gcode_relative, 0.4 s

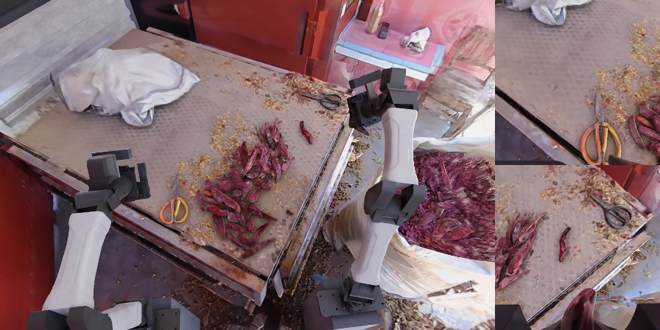R 483 -410 256, 65 16 -74, 30 -95 5, 34. L 337 306 215, 72 -1 -69, 0 -100 2, 73. Camera -127 -5 971, 57 -4 -82, -10 -99 -3

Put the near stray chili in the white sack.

T1 G91 G1 X-45.4 Y-73.7 Z15.7 A1.1 B0.4 C-21.8 S32.6
